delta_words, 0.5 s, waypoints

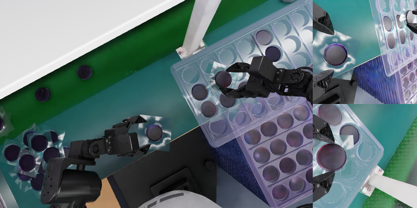R 238 732 138, -52 83 22, 37 -1 93, 62. L -36 739 -54, 63 77 11, 17 0 -99, 74. Camera 794, -1 100 7, 100 1 0

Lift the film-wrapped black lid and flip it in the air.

R right 63 down 17 away 35 tipaway 1 cw 15 tipleft 3 close 11 L right 23 down 12 near 1 cw 1 open 1
